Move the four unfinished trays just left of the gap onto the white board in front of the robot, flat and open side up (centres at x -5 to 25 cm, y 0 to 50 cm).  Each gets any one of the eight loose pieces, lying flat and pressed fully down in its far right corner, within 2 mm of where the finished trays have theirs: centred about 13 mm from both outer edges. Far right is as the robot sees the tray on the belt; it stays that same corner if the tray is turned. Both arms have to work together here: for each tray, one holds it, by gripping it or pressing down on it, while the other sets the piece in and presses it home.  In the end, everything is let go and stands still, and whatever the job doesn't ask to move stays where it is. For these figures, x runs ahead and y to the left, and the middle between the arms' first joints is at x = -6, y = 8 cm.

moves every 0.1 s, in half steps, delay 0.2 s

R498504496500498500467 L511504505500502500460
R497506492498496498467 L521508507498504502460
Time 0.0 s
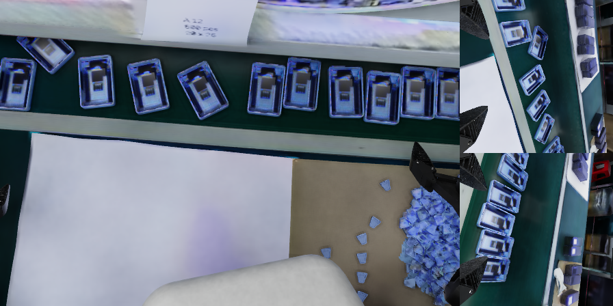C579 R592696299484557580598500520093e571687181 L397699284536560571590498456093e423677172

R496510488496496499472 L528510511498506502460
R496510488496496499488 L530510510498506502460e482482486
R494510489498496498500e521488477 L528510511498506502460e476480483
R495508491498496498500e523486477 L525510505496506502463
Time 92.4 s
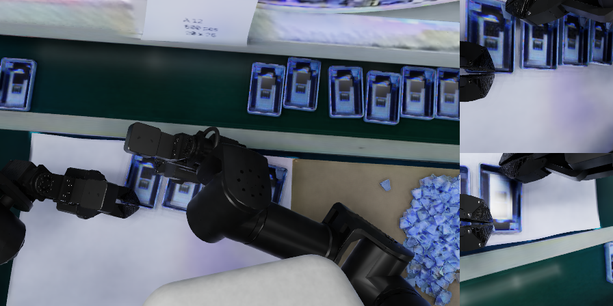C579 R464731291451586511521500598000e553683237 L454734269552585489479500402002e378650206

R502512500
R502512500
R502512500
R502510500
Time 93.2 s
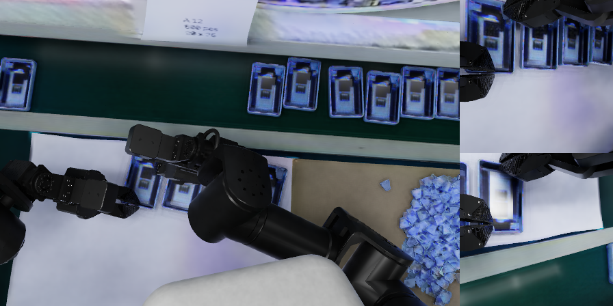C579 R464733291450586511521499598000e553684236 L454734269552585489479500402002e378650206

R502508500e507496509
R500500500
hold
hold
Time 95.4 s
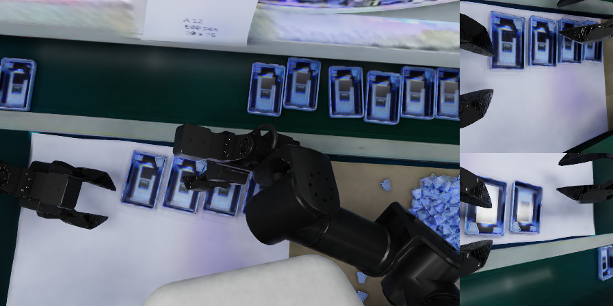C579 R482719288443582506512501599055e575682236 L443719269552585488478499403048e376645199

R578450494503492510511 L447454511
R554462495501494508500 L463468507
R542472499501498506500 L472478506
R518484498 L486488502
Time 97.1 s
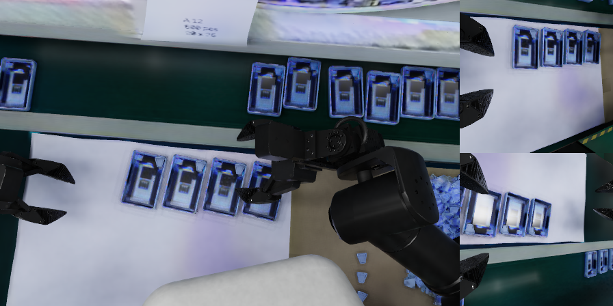C579 R502706285435576503504500600085e595678227 L429706270552585489479500402048e377643194

hold
hold
hold
hold
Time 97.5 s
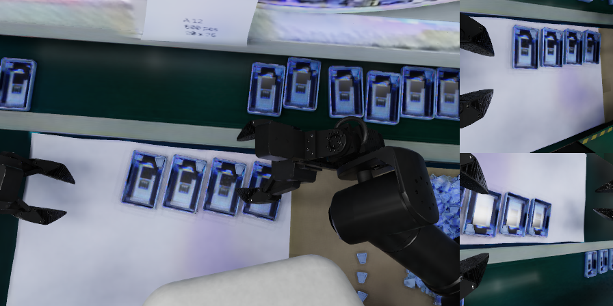C579 R502706285435576503504500600085e595678227 L429706270552585489479500402048e377643194

hold
hold
hold
hold
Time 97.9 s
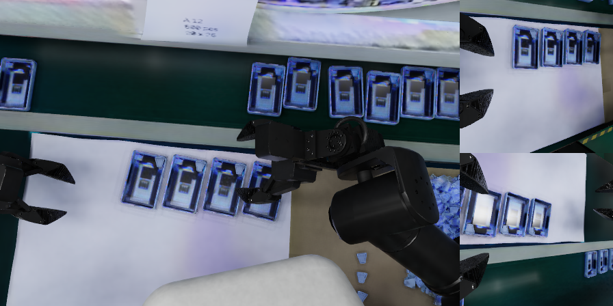C579 R502706285435576503504500600085e595678227 L429706270552585489479500402048e377643194

done
